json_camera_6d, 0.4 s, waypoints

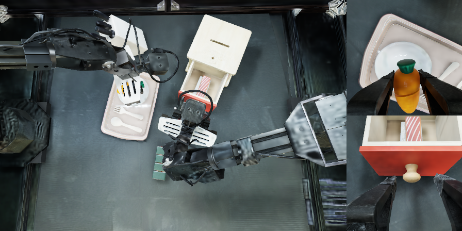R 61 -14 650, 28 -60 75, 94 32 -9, 45. L -112 -89 665, 16 15 98, 22 96 -19, 29. Camera 701, 1 -21 -98
{"right": {"position": [0.061, -0.014, 0.650], "rotation": [0.185, -0.729, -0.659, 0.942, 0.322, -0.091], "gripper": 0.045}, "left": {"position": [-0.112, -0.089, 0.665], "rotation": [0.962, -0.249, -0.116, 0.225, 0.956, -0.186], "gripper": 0.029}}

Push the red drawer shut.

{"right": {"position": [0.089, -0.091, 0.671], "rotation": [0.214, -0.690, -0.691, 0.924, 0.372, -0.085], "gripper": 0.045}, "left": {"position": [-0.114, -0.087, 0.705], "rotation": [0.958, -0.285, -0.044, 0.271, 0.943, -0.194], "gripper": 0.018}}
